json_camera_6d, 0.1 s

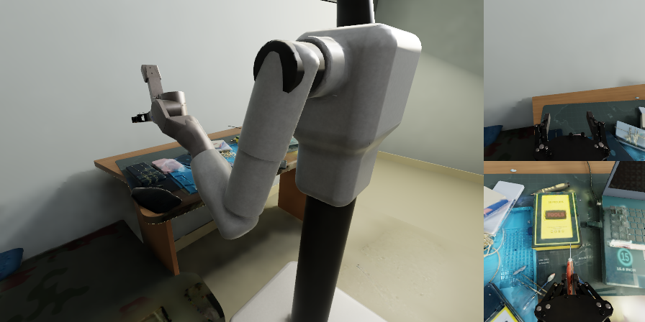R 153 -81 1026, -30 51 81, 85 -25 47, 12. L -335 -151 798, -58 -7 81, 80 -22 55, 70. Camera 381, 0 -92 -40
{"right": {"position": [0.153, -0.081, 1.026], "rotation": [-0.440, -0.826, 0.353, 0.846, -0.249, 0.472], "gripper": 0.012}, "left": {"position": [-0.335, -0.151, 0.798], "rotation": [-0.144, -0.973, -0.182, 0.803, -0.222, 0.553], "gripper": 0.070}}

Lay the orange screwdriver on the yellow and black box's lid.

{"right": {"position": [0.147, -0.097, 1.036], "rotation": [-0.429, -0.853, 0.297, 0.847, -0.265, 0.461], "gripper": 0.000}, "left": {"position": [-0.335, -0.151, 0.798], "rotation": [-0.144, -0.973, -0.182, 0.803, -0.222, 0.553], "gripper": 0.070}}
